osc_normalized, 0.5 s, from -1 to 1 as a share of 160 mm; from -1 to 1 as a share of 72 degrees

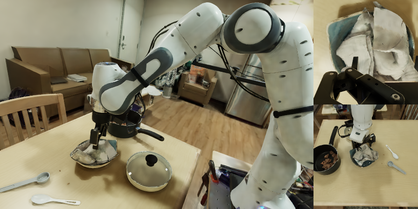R 634 52 101, 1 0 -100, -29 96 0, 87. Camera 287 525 572, 25 -88 -40, -92 -35 20

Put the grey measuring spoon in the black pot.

[0.119, 0.226, 0.339, -0.003, -0.020, 0.076, -1.00]
